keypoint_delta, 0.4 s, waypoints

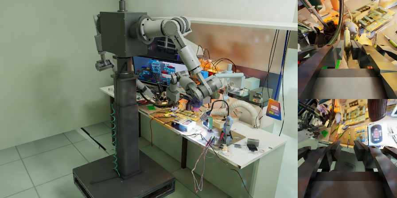R 174 708 1815, 5 77 64, 71 42 -56, 33. L 93 802 2119, 65 70 29, 26 16 -95, 17. Base. Camera 907, 0 34 94, 100 0 0

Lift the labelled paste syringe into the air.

R500500500497498503503501497 L453494433535457503528479486
